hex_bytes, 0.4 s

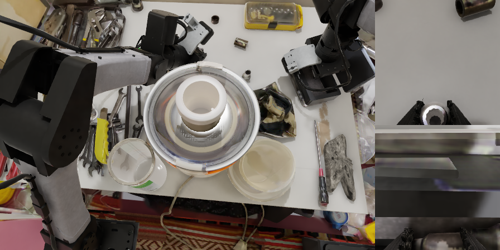R 323 576 349, 16 99 4, -21 -1 98, 34. L 12 572 407, 59 63 50, 65 -1 -76, 18. Camera 600, -4 94 33, 100 4 0

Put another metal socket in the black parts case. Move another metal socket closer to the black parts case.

7FD7FE7F7800800800B58800800800800800800DFB
